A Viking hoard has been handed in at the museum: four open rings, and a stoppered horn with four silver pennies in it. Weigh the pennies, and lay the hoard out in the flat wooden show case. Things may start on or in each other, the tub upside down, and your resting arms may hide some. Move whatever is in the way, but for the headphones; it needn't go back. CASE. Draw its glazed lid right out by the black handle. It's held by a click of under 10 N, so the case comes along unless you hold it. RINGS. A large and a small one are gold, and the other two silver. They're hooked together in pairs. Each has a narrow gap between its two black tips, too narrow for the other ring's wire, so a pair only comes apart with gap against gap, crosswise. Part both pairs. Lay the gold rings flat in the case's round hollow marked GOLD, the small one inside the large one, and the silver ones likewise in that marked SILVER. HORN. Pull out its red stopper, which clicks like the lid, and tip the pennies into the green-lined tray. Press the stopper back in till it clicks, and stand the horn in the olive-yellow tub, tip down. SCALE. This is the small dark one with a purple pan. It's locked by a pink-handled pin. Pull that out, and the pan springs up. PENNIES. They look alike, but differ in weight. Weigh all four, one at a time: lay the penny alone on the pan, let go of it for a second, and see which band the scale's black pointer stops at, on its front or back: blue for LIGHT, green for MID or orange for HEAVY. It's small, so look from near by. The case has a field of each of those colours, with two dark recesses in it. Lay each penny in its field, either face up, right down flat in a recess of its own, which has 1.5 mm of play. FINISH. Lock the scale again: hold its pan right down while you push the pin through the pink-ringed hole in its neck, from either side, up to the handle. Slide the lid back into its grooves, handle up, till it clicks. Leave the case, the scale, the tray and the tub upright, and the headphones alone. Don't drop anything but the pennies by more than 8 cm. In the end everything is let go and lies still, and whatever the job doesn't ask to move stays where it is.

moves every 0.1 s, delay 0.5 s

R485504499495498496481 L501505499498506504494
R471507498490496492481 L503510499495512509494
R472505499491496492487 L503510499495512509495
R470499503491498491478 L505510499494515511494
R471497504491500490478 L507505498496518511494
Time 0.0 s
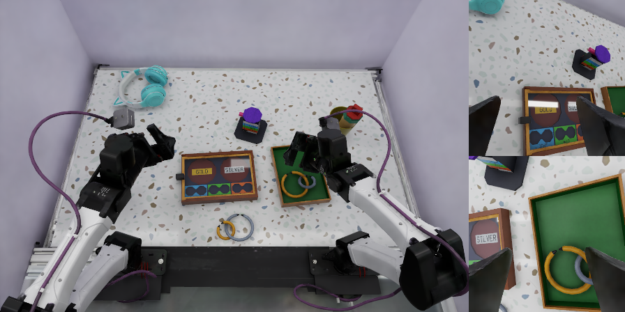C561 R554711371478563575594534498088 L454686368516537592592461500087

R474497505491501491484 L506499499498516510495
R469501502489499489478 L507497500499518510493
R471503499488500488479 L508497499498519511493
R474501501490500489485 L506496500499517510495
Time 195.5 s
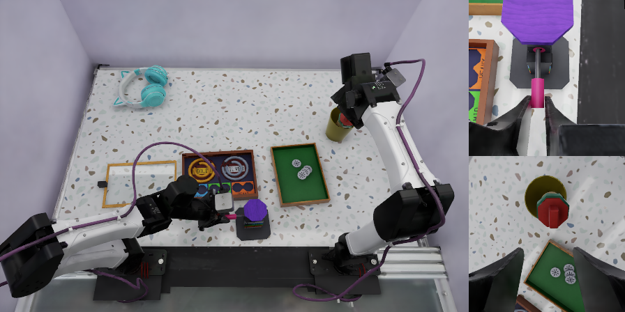C561 R589680391545571554559522422060 L504720323587549508510500400014

L484519490496502505490
L487520489496503505490
L489519490496503505490
L490518490496503505490
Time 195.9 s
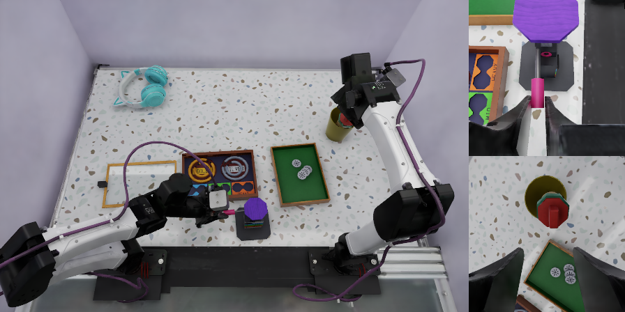C561 R589680391545571554559522422060 L502716325589545511511504401014

L490518491496502505490
L491516492496502504490
L494510495498501502490
L497504497
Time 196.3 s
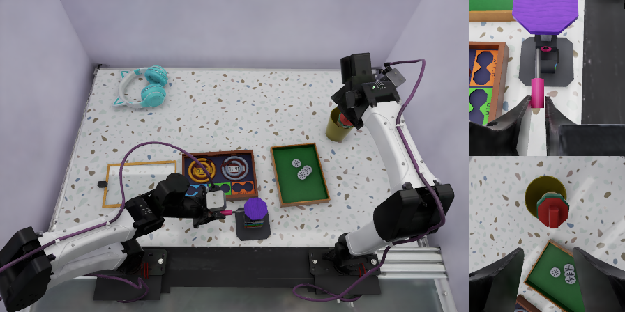C561 R589680391545571554559522422060 L501716325589545511511503401014

hold
L501498500
hold
hold
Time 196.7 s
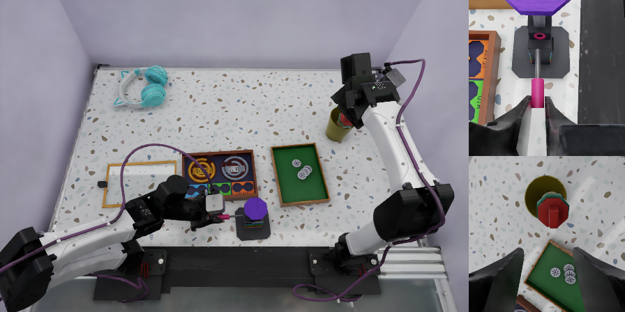C561 R589680391545571554559522422060 L498721323587549508509501400014

hold
R494510497497496500500 L494497514500499500490
R487521495494493501500 L487495527
R484524495493491501500 L484494531500498501490
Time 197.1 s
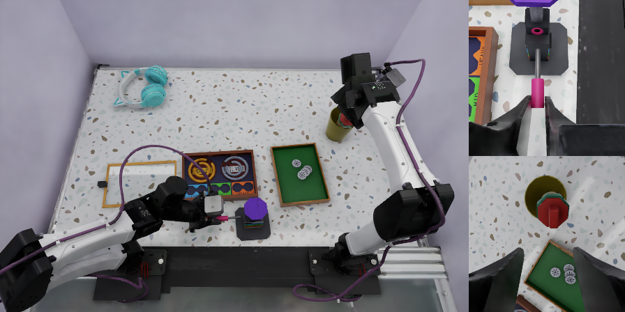C561 R589680391545571554559522422060 L498721323587549508509500400014

R479525496494489502493 L486487533
R478525497495488503493 L487484531501503499490
R476529497494487503495 L484482537501502499490
R480522498496489503500 L488485528501503499490
R479520500496488503500 L489486526501504499490
R478523500495488503500 L487487526500504499490
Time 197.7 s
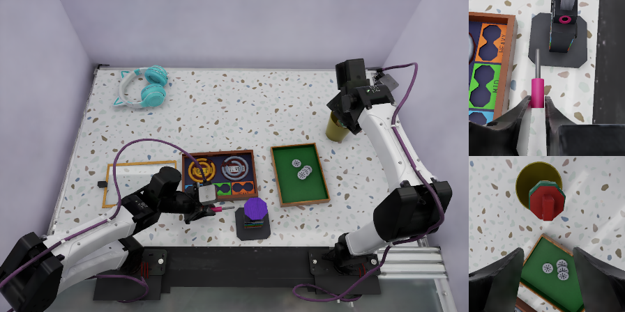C561 R587687389542575551563516424059 L493722330586550512514499401014

R475528498494487503500 L483486534500502499490
R479525498495489503500 L486487528
R479525498495488503492 L487488526500503499490
R478524499495488503492 L486488527499503499490
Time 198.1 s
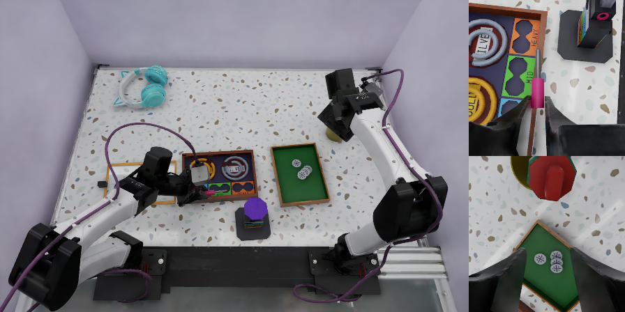C561 R582696386535580548571511430054 L487719342585551514517500401014

R475528498494487503494 L483487534499501499490
R478524498494489503500 L486488528
R479525497494489503500 L486488525499501498490
R479525497494488504500 L486488526
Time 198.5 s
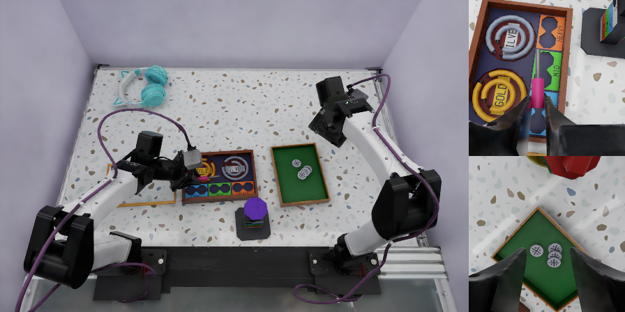C561 R576705384529584546578507438053 L481717353584551516519500402014

R476530496493487504500 L482486534498500498490
R478525497494488503500 L486488527
R479523497495489503500 L486488525
R479521498496489503500 L486488525498501498490
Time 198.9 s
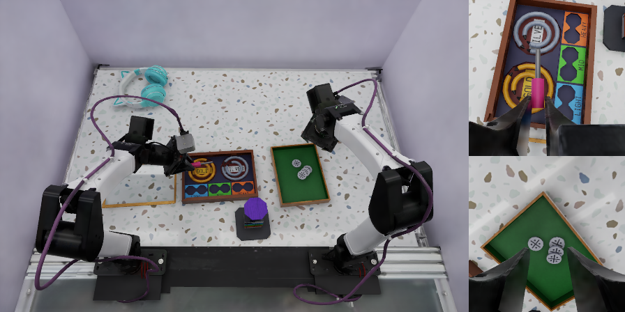C561 R571713383523588542584504446046 L476715363584552518520501402014

R479523497495489504500 L483487533497500498490
R482520497496491503500 L486489526497499498490
R487512499497494503500 L486489525497500498490
R492504500500496502500 L486488525497500497490
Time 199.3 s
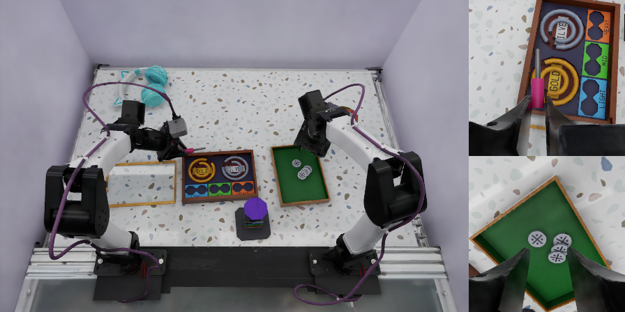C561 R566722381517591537589501455046 L470713374583552519522501402014

R494499502501498502500 L484487530497499497490
R495499502 L485489525497499497490
R495499501 L489490517496499497490
R496499500 L492491513496500497490
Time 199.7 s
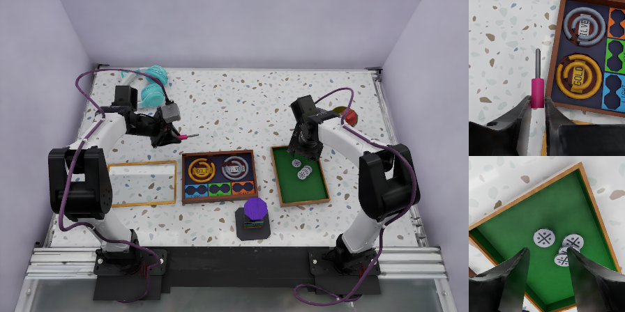C561 R561729379513594533593500463046 L465711385582553521524502403014

R496499500 L494491511496500497490
R497499500 L495492510497500497490
L496493507497500497490
L497493505497500497490
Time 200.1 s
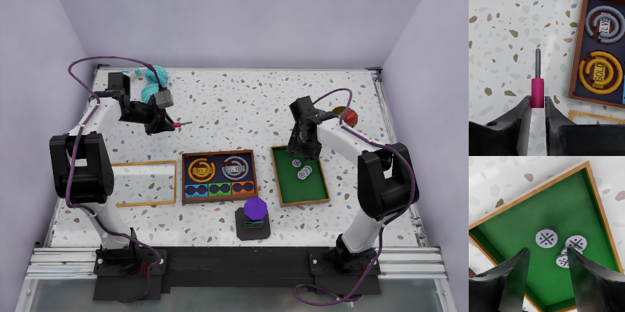C561 R560729380512594533594501465046 L459709395582553523526502403014

L497492505497500497490
L497493506497500497490
L496493506497500497490
L497494504497500497490
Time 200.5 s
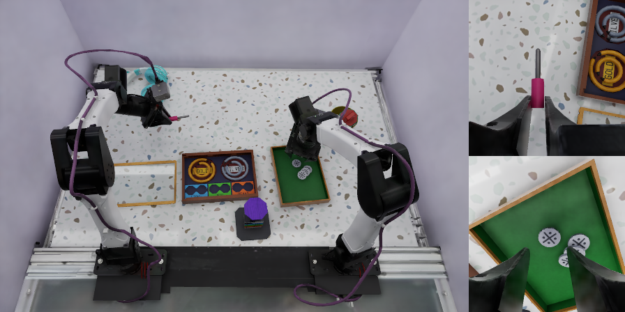C561 R559729380510594533594502466046 L456708400581553523527502404014

L499494501497500497490
L501494498497500496490
L501494498498500496490
L501494498498500497490
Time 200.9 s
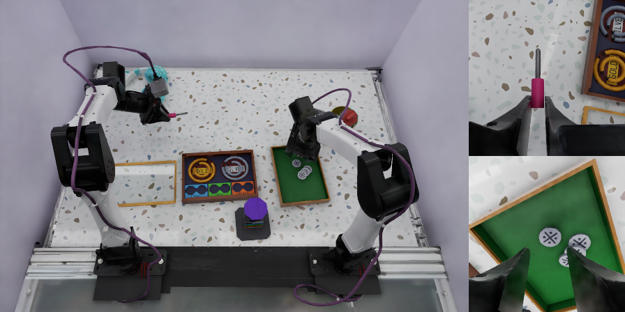C561 R559729379510594533594502466046 L455707402581554523527501404014

L501495498498500497490
L501495499498500497490
L501496499
hold
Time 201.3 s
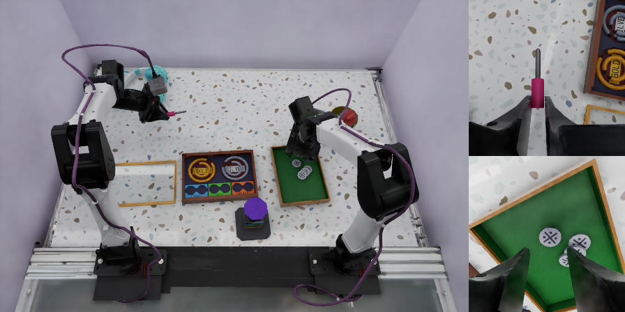C561 R559729379510594533594502466046 L454707404581554523527501404014

hold
hold
hold
hold
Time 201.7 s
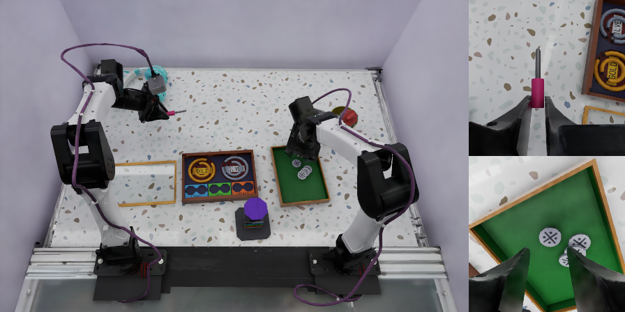C561 R559729379510594533594502466046 L454706403582553523527500404014

hold
R501507501500495500500
R502514502500489500500
R502519502500486500500
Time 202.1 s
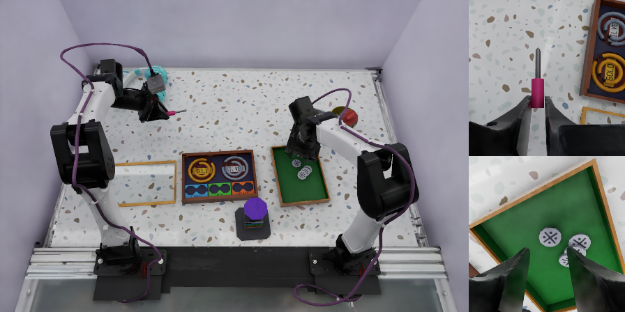C561 R559729379510594533594502466046 L455706403583551522527498404014

R501522502500484500500
R500519503501488500500
R500517504500493500500
R501513503500496500500
R502510503
R502508501
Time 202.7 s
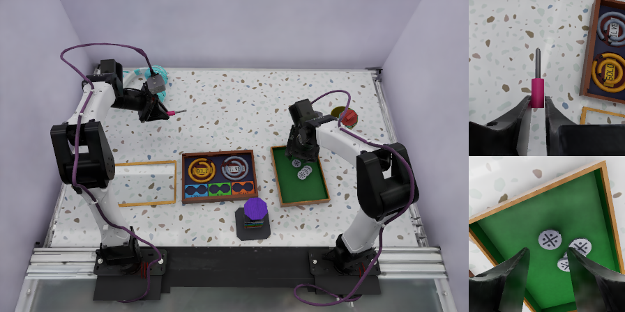C561 R559731379508594534596502472046 L455706403583551522527498404014

R503508500
R503508499
R503508499
R503507498
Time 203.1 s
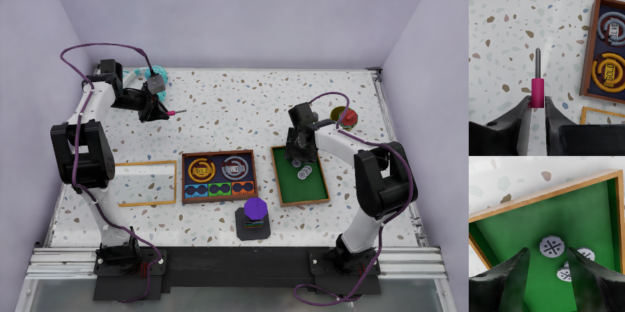C561 R558735380505593536598502482046 L455706403583551522527498404014

R503505499
R502502499499501500460
R501501500499501500460
R501500500499501500468
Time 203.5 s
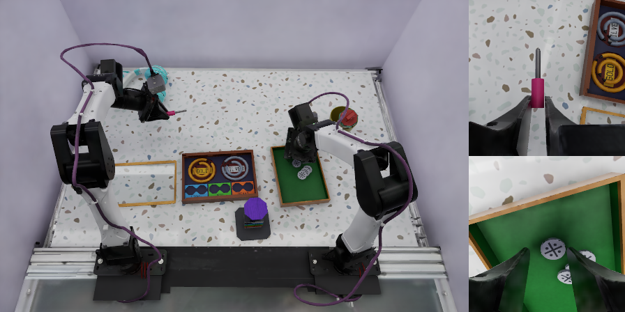C561 R558735380504593537598503483046 L455706403583551522527498404014

R500500500499500500472
R500500500499501500472
R500500500500501500472
R500493500
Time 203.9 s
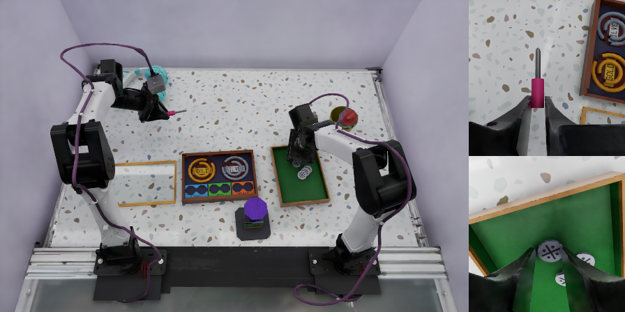C561 R559737380504593536599502483031 L455706403583551522527498404014

R500485500
R500477500
R500469501
R499471503
R499476503
R500481501
R499482503503500501490
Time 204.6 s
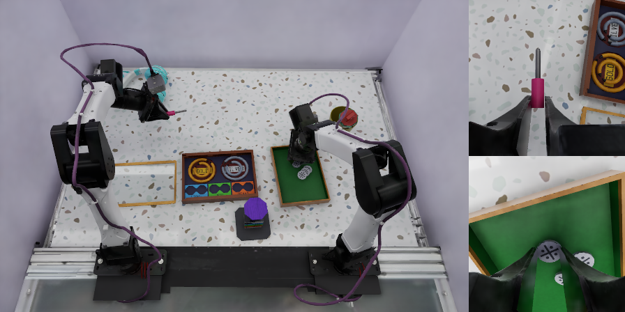C561 R559736379504594534599502483029 L455706403583551522527498404014

R498482504504500501490
R498482505504500502490
R498483506504500502490
R498488504503500501490
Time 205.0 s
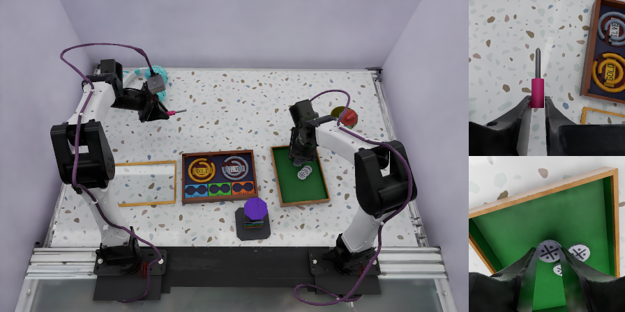C561 R559733379505595532599500483029 L455706403583551522527498404014

R499496502
hold
R500503498
R500503499
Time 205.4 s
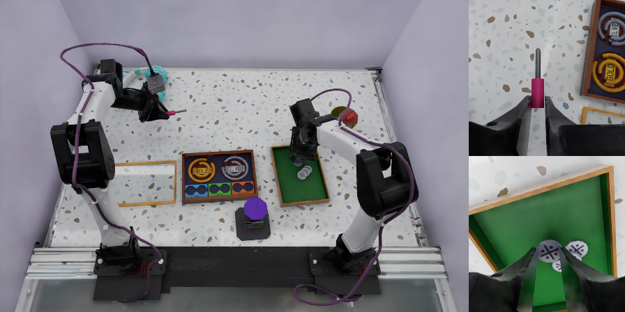C561 R559731379505594533598501483029 L455706403583551522527498404014

R500503499
R500503499
R500503499
R500503499
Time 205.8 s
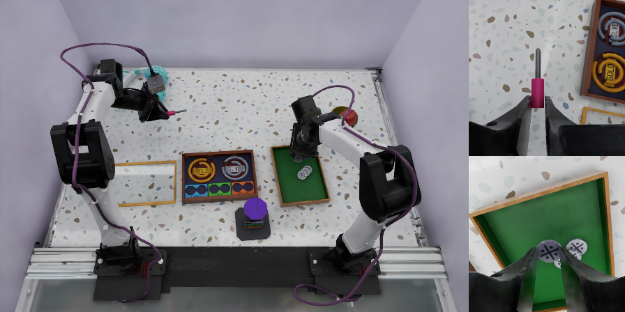C561 R559728380504594535598502482029 L455706403583551522527498404014

R500502499
R500502499
R500502499
R493489491
R486476483
R480457473
R475439469502500500490
R474432464
R476435458
R480453454498503498490
R484468455496504497490
R487477457496505496490
R493483469498505497490
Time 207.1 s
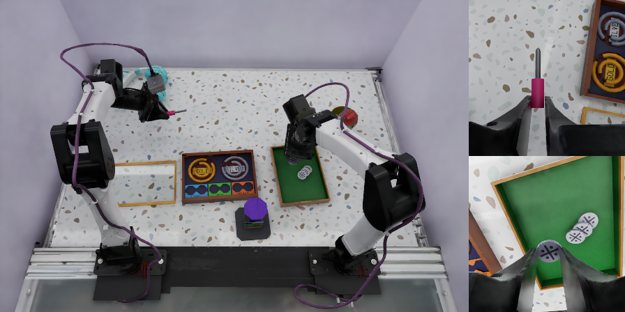C561 R551718373502594535599504485029 L455706403583551522527498404014

R490484471500505498490
R488486470501505498490
R482486465502504498490
R486487472502503499490
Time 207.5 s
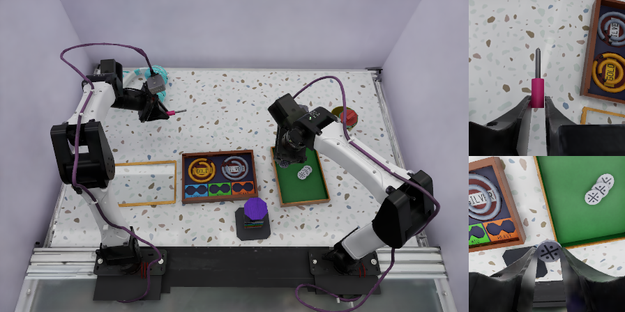C561 R541703361500594535599505487029 L455706403583551522527498404014

R487490473502504499490
R487491473502505499490
R482492468503505499490
R485493474502504500490
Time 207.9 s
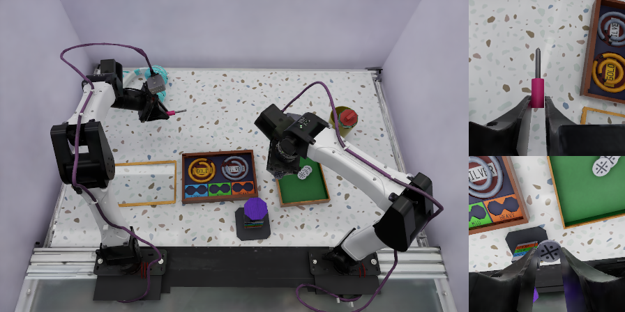C561 R536701351502595532599502486029 L455706403583551522527498404014

R487496478502505499490
R490498482502505498490
R488498482502504497490
R489499482502503497490
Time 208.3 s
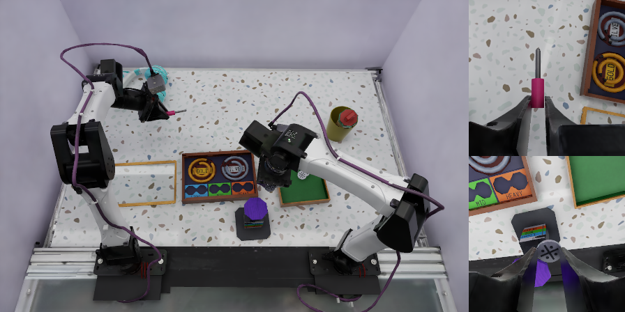C561 R530699343503595532599502486029 L455706403583551522527498404014

R495503490502504497490
R500507496502504497490
R503509500502503497490
R504512501502502497490
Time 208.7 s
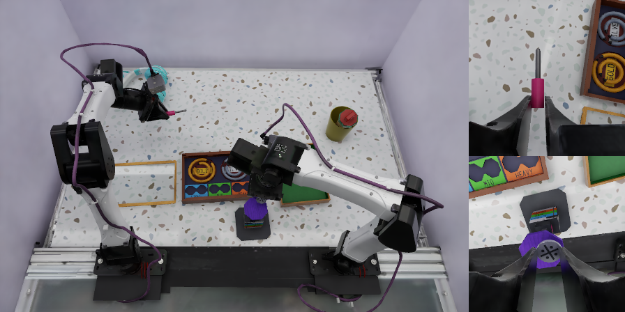C561 R523698333501595532599504485029 L455706403583551522527498404014

R504513500502501497490
R503513501502500497490
R502512502502500498490
R502512502502500498490
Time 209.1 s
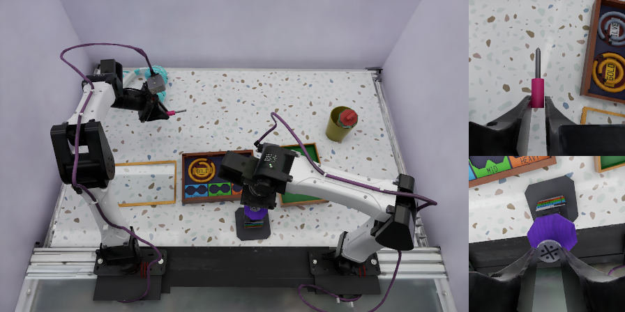C561 R519699328501595532599504484029 L455706403583551522527498404014

R503511502502500497490
R503508502502500498490
R503505502502500498490
R503505502502500497490
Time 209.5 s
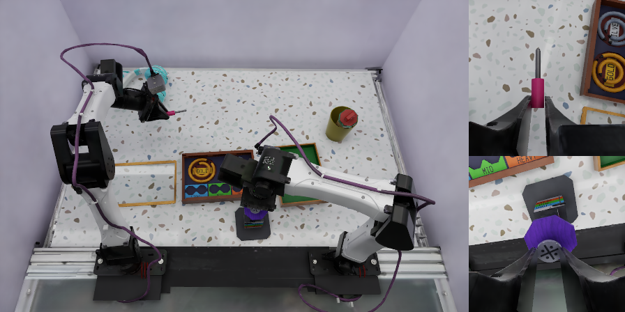C561 R520701328502595532598503483029 L455706403583551522527498404014

R504505502502500497490
R504505502502500497490
R504504501502500497516
R503503501502500498516
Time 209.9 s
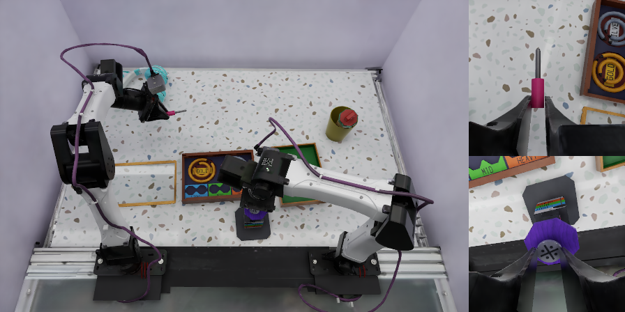C561 R519703328502595532598504483029 L455706403583551522527498404014

R501502501501500499516
R501502501
hold
hold
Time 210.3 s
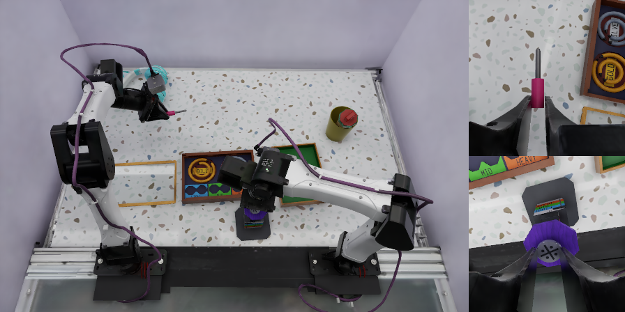C561 R520703328503595533598503483029 L455706403583551522527498404014

hold
hold
hold
hold
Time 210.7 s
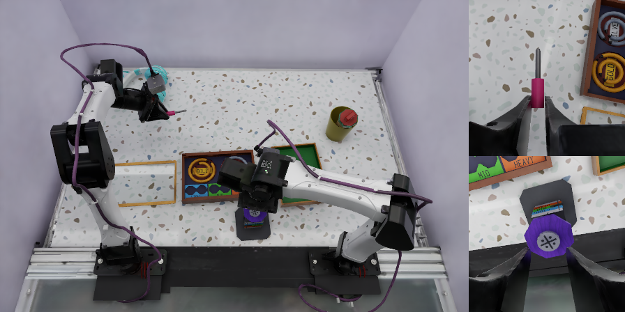C561 R520704328504594534598502483044 L455706403583551522527498404014

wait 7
R499510500498500500500
R499520500496500501500
R498523500495500501500
R496519500496500502500
R494509500497500503500
R494503499498499503500
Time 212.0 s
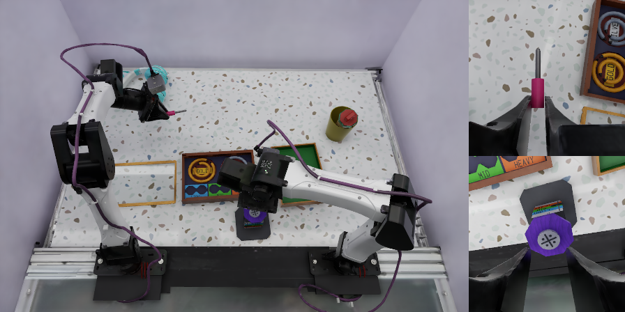C561 R520704328504594534598502483044 L455706403583551522527498404014

R496500499498499503500
R497500499498499502500
R499500498
R499499498
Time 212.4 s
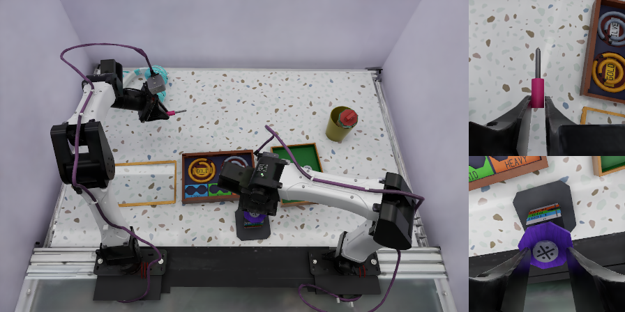C561 R521711328506595532598500482044 L455706403583551522527498404014

hold
hold
R500499500499500501460
R500499500500500501460
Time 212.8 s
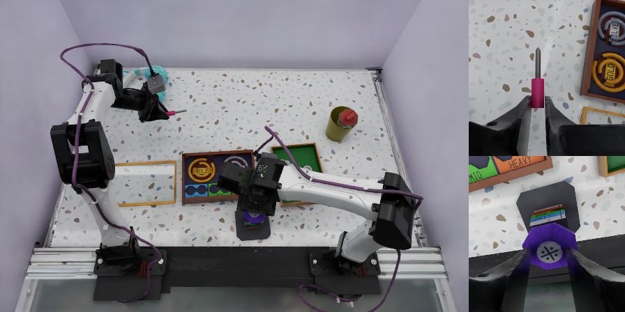C561 R520711329504595532598501482044 L455706403583551522527498404014

R500499500500500500470
R500499500500500500472
R500498500500500500472
R500498500500500500472
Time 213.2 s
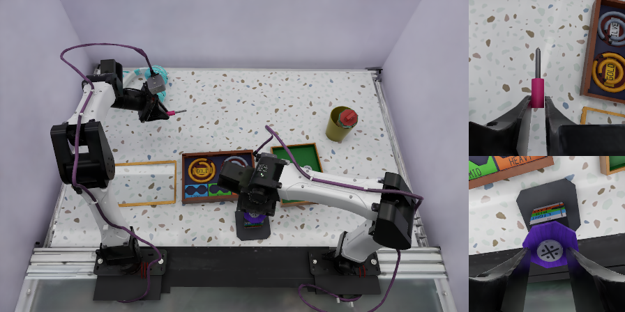C561 R520711328504595530598502483038 L455706403583551522527498404014

R500487500
R500476500
R500465500
R500458500
R503470499
R506484498
R508496497499500497490
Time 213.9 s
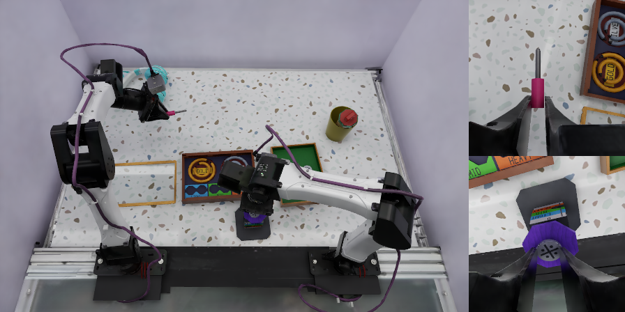C561 R520711328504595530598502483029 L455706403583551522527498404014

R505498498
R503498499
R503498499
R502497499
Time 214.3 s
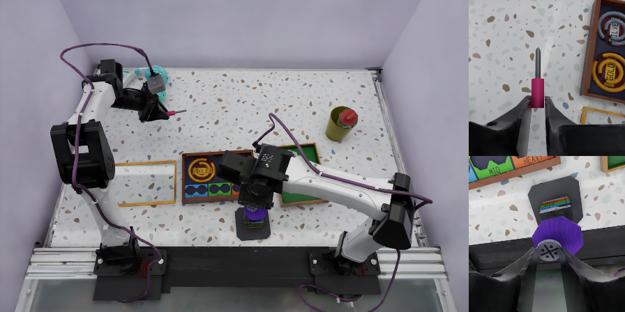C561 R518701329501595531598505483029 L455706403583551522527498404014

R501497500
R500497500
R498497501
R498498501
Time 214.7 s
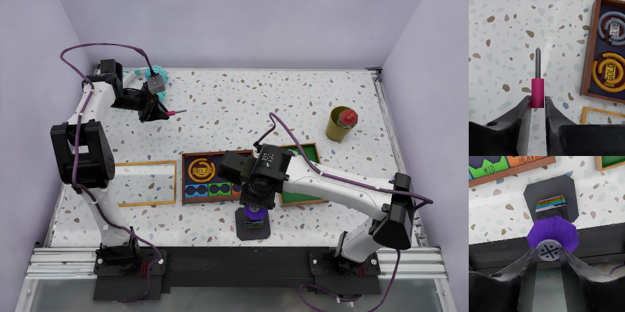C561 R519700328502595530598503483029 L455706403583551522527498404014

R498498501
hold
hold
R493488508
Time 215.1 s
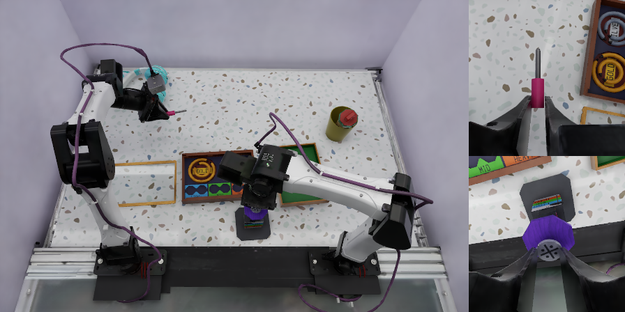C561 R520700328504595530599501483029 L455706403583551522527498404014

R487477516
R479480526
R478493532498500497490
R480507532497499494490
R486510523497499495490
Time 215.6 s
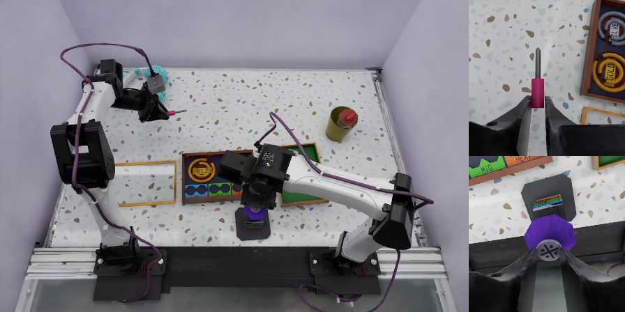C561 R520699328503595530598502483029 L455706403583551522527498404014

R486517519497498496490
R486524518497498498490
R480531524
R482528521
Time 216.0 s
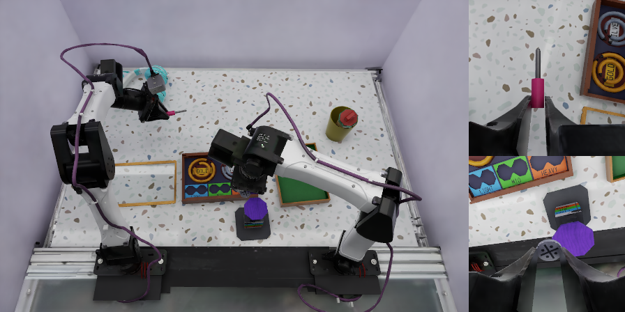C561 R512692337500595532598506481029 L455706403583551522527498404014

R481531518
R481533516
R480541517
R486541514
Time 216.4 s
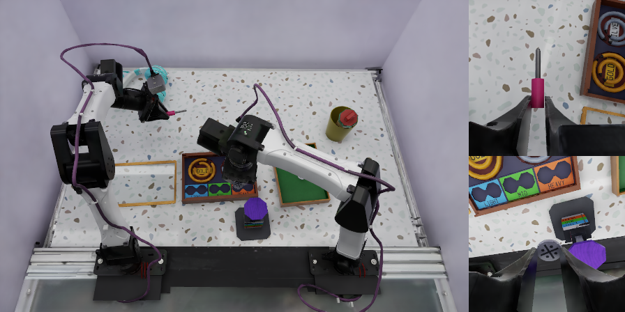C561 R508696344504595530598502482029 L455706403583551522527498404014

R488547513
R488546512
R489546512
R490545511
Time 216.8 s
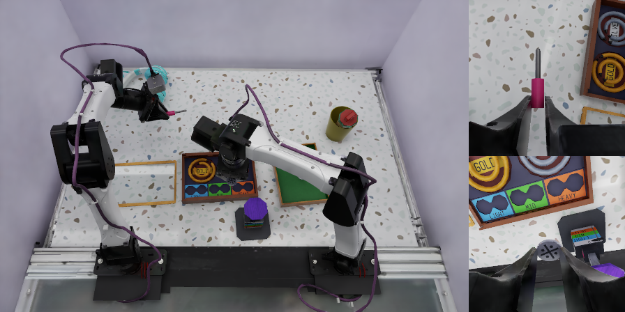C561 R504703349503595530598502482029 L455706403583551522527498404014

R492534508
R495529505
R497526503
R500527502
